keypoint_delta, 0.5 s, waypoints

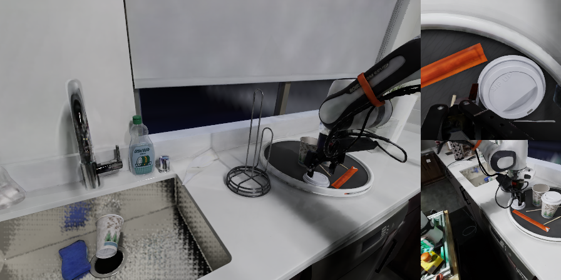R 422 410 630, 1 100 -1, -97 1 -26, 84. Camera 462, 2 41 91, 100 -4 0

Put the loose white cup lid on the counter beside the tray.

R501511511496501502496499503
